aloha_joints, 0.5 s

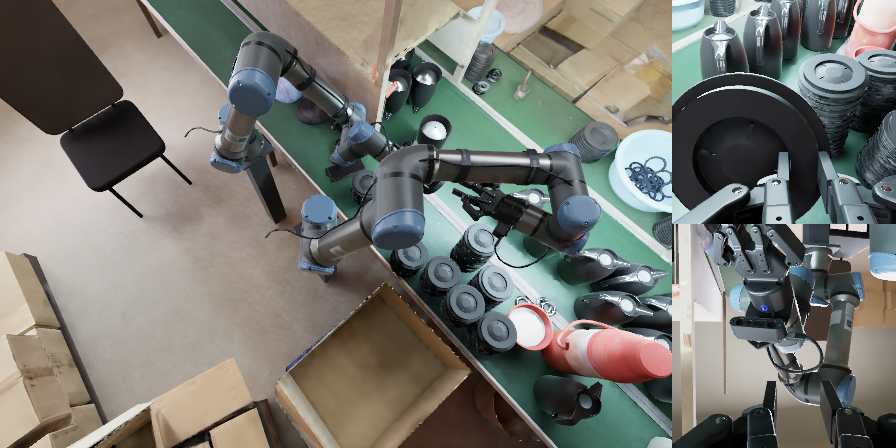R joints -133 -119 -60 -167 123 7, 303 -519 498, -22 95 -20, -97 -23 -1, 32. L joints -138 -116 -112 16 77 2, 343 -410 305, 38 -76 -52, -87 -49 9, 21. Camera -242 -622 1361, 23 27 -94, 76 -65 0
[-2.403, -2.021, -1.959, 0.276, 1.340, 0.034, 0.24, -2.327, -2.071, -1.052, -2.910, 2.151, 0.116, 0.36]

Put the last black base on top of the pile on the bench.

[-2.412, -1.922, -2.001, -0.269, 1.471, 0.136, 0.00, -2.327, -2.071, -1.052, -2.910, 2.151, 0.116, 0.36]
